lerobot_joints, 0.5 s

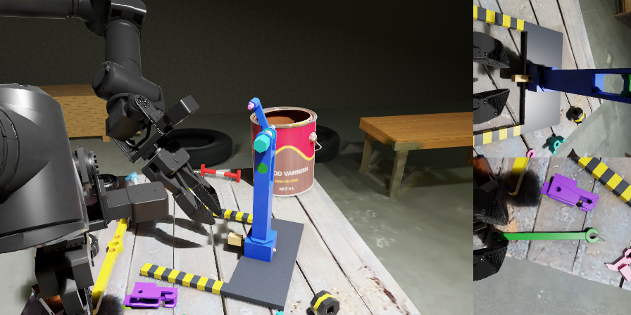R joints 79 -118 -52 -125 -141 31 -54, 281 -223 41, 1 0 -100, 23 -97 0, 29. L joints 90 146 57 -113 110 -3 46, 481 -8 77, 61 -34 -71, -46 -89 3, 30. Camera 424 -588 467, 16 90 -41, 99 -17 0
{"right_j1.pos": 79.3, "right_j2.pos": -118.3, "right_j3.pos": -52.3, "right_j4.pos": -124.8, "right_j5.pos": -141.2, "right_j6.pos": 31.4, "right_j7.pos": -54.2, "right_grip.pos": 31, "left_j1.pos": 89.6, "left_j2.pos": 146.0, "left_j3.pos": 57.3, "left_j4.pos": -113.0, "left_j5.pos": 110.2, "left_j6.pos": -2.9, "left_j7.pos": 46.3, "left_grip.pos": 32}

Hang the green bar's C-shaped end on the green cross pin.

{"right_j1.pos": 80.9, "right_j2.pos": -118.8, "right_j3.pos": -51.8, "right_j4.pos": -124.2, "right_j5.pos": -138.5, "right_j6.pos": 30.4, "right_j7.pos": -52.9, "right_grip.pos": 31, "left_j1.pos": 89.6, "left_j2.pos": 146.0, "left_j3.pos": 57.3, "left_j4.pos": -112.9, "left_j5.pos": 110.2, "left_j6.pos": -2.9, "left_j7.pos": 46.3, "left_grip.pos": 33}
